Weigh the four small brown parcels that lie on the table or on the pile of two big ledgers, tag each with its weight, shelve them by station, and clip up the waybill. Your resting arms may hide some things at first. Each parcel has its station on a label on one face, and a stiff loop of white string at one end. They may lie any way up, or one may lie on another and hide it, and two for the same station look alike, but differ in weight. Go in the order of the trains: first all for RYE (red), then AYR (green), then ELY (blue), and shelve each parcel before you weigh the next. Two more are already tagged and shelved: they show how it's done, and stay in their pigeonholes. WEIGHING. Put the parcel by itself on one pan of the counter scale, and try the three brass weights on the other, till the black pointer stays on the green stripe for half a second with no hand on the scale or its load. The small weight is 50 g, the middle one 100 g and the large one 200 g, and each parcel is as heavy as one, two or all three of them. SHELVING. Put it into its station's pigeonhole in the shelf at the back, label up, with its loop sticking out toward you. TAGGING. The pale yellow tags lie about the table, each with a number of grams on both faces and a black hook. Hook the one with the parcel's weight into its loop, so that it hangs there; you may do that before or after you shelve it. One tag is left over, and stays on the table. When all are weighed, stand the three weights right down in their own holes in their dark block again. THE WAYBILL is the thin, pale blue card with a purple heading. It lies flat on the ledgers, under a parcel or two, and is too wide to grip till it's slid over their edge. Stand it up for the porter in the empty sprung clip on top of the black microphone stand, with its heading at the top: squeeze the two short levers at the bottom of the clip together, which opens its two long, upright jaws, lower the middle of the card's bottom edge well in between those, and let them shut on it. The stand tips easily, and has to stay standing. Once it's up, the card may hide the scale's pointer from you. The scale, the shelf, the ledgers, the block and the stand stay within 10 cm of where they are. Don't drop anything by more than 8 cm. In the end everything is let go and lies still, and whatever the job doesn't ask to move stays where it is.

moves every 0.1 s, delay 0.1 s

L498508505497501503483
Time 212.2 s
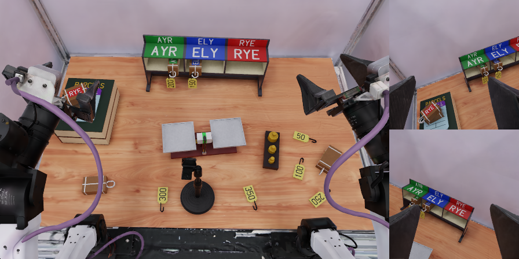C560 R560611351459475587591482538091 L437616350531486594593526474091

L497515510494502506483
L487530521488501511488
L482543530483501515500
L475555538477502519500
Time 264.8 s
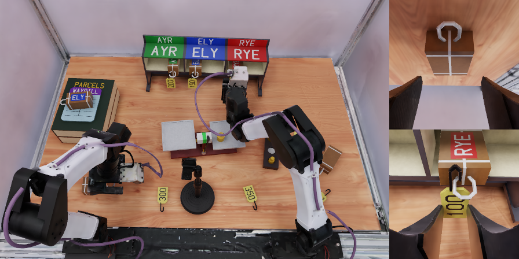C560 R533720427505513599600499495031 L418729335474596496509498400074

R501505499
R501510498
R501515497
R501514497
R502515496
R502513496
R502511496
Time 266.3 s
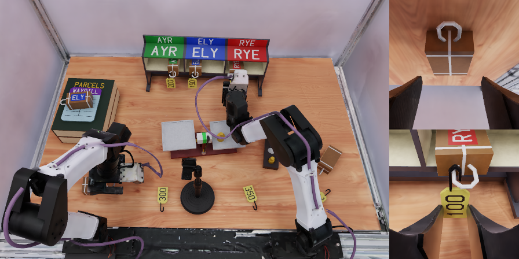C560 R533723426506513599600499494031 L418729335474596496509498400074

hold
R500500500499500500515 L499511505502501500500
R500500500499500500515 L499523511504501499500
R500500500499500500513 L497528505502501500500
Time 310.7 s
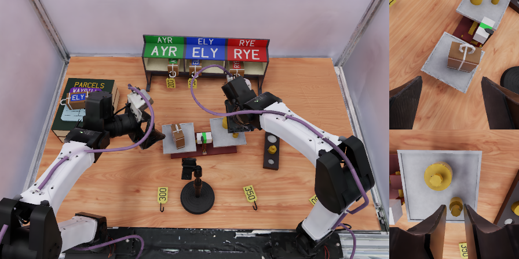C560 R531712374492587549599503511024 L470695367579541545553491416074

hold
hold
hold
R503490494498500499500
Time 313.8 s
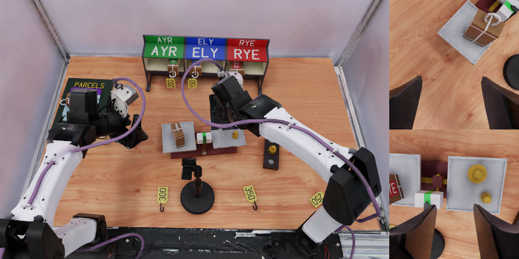C560 R517697371479575563598513517049 L454692364560560554574486434074

R448456476514492515500 L425487478473459523500
R453472479500493501500 L430488480475463520500
R461485480490494490500 L434488482478466517500
R469501486484495482500 L447489487484474512500
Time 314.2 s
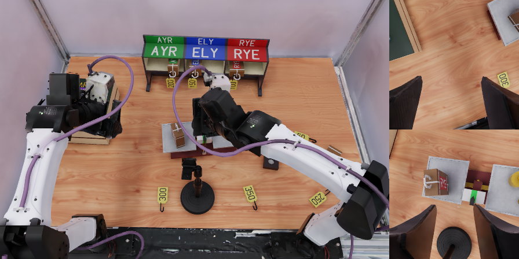C560 R500683364464562570593523528049 L434685362526578556594492467074

R480519485480495476500 L459488492490481508500
R485538489479495473500 L475492493494489505500
R485547493479494473500 L485495494496493504500
R486553498484494480500 L492498494497496503500
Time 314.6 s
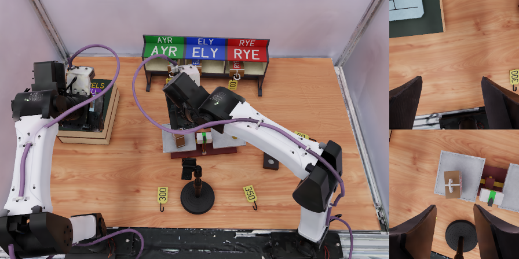C560 R488685366473576559595511529049 L423682361511585552599497483074

R488554500488493486500 L494497496498497502500
R497544496492494491500 L495496498499497502500
R499531497495495495500 L495496498499497502500
R500518497497495497500 L496497499
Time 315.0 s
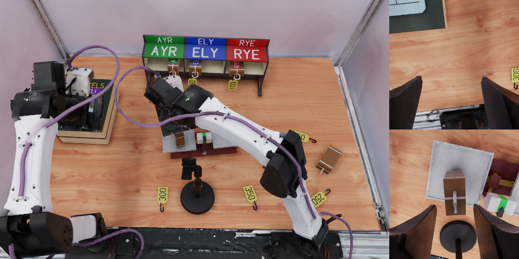C560 R484700367484586549595500530049 L423682360509586551599498485074

R499514497498496498500 L497498499
R498511497498496499500 L498500499
R499510497498496499500
R500510497498496499500
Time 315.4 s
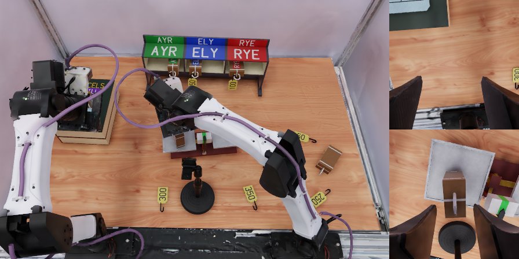C560 R484702367485586549595500530049 L422681359507586550599499487074

R500511496498496499500
R499508496498496499500
R499503498
R498498500
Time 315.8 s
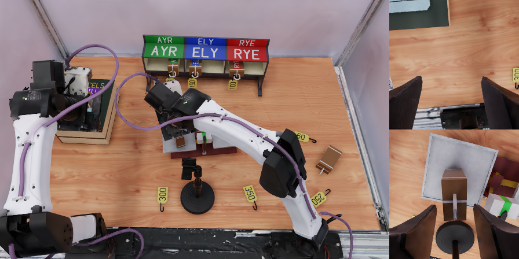C560 R485705366485587546594499533049 L422681359507586550599499487074

R499498500
hold
hold
hold
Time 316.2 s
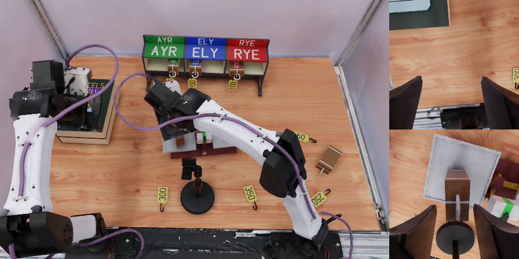C560 R484705366484587546594499534049 L422681359507586550599499487074

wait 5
R497508506501500501500
R494518512502499503500
R495525512501499501500
R497526510500499500500
R497515509
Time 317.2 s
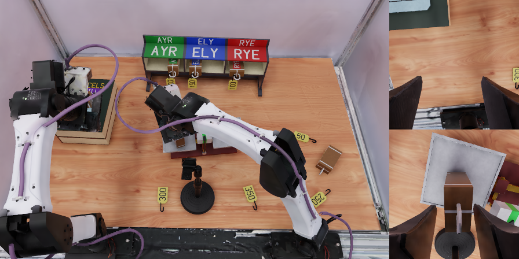C560 R484710367483587546594499535049 L422681359507586550599499487074

R498512507
R498510504
R498510503
R499510503
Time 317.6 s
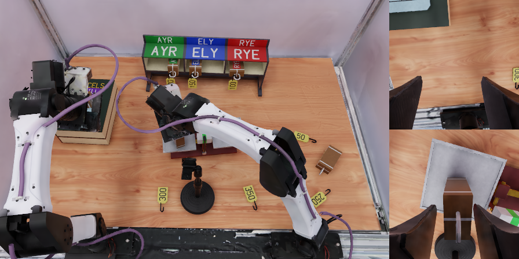C560 R483710368482586547594500535049 L422681359507586550599499487074

R499510502
R500510502499500499465
R500506502499500499465
R500502501500500500475
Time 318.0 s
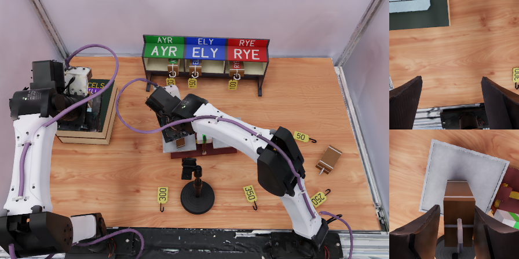C560 R483713369483587546594500535034 L422681359507586550599499487074

R500499501500500500487
R500498501500500500487
R500498501500500500487
R500498501
R500498501
R498484502501500501490
R496470503502500502490
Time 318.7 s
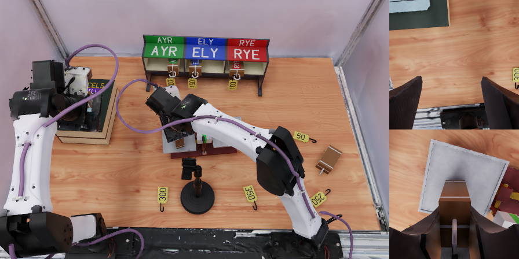C560 R483714369483587546594499535028 L422681359507586550599499487074

R498459502501500501490
R501454499
R504466497
R507479494
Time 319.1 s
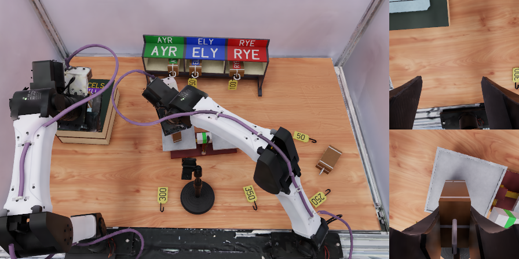C560 R481705370482587547593500536028 L422681359507586550599499487074

R506489495
R504490497
R501489499
R499488500
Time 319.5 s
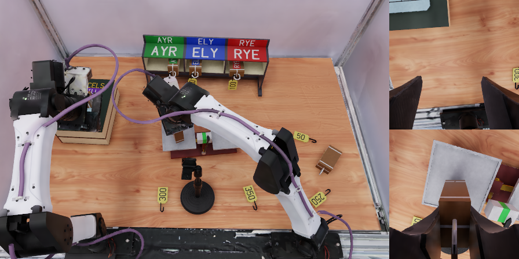C560 R483704369484588545593499536028 L422681359507586550599499487074

R505479498
R511470496501500502490
R524457491501499502490
R536445485501498502490
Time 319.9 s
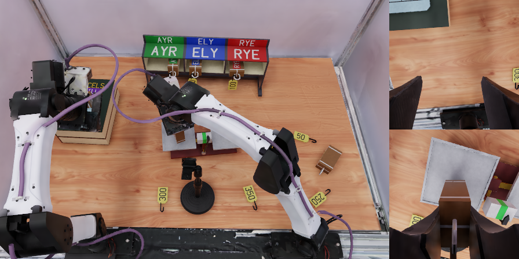C560 R485703368485589544593498536028 L422681359507586550599499487074

R551437478503489504490
R562435472504482506490
R570454467504467505490
R567472470505456506490
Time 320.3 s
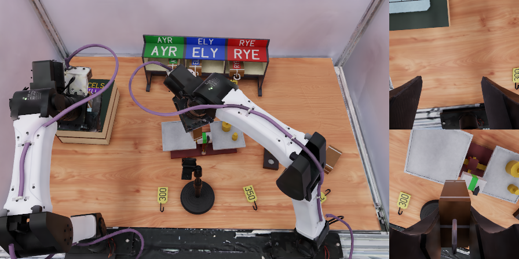C560 R500688363481589542590499544028 L422681359507586550599499487074

R557501475505448505490
R547521478506444505490
R534539484507442505490
R526549487508441506490
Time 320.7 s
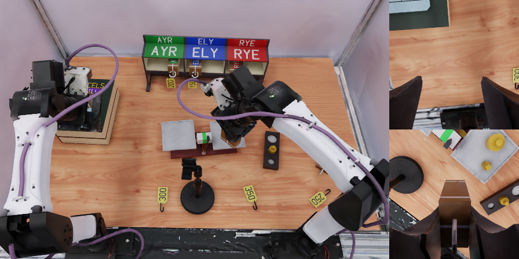C560 R525689354465589530566501575028 L422681359507586550599499487074

R516558493509444507490
R510565496509447508490
R502564499508456507490
R496560500506464507490
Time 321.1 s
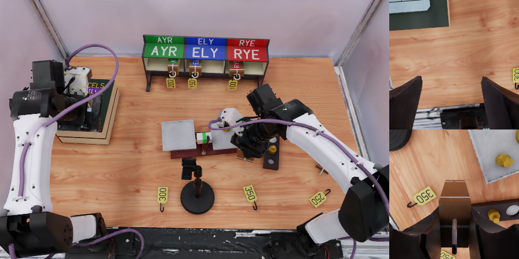C560 R537709350456589510526502597028 L422681359507586550599499487074

R492549499503476506490
R493541495499485505490
R493524494498492505490
R492512494499495506490
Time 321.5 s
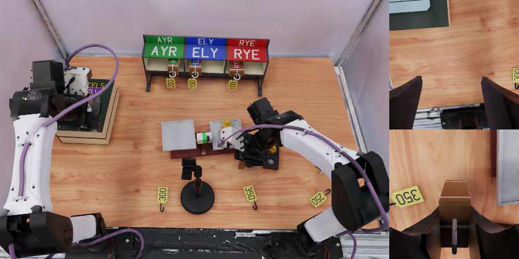C560 R538724350455589502504500600028 L422681359507586550599499487074

R492506494498497506490
R493506492497498505490
R494505491496498504490
R495506490496498504490
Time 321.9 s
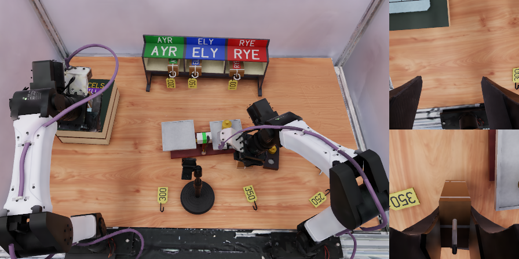C560 R537725351454589502502498600028 L422681359507586550599499487074

R496505491497499504490
R497504493497499503490
R498501496
R498499500
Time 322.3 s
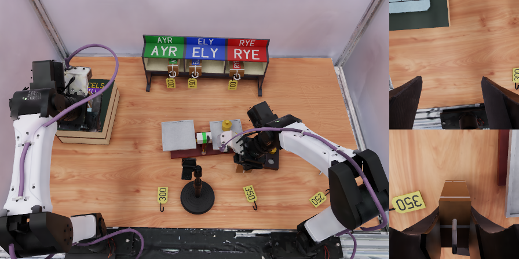C560 R536726348451587499500502600028 L422681359507586550599499487074

hold
hold
hold
hold
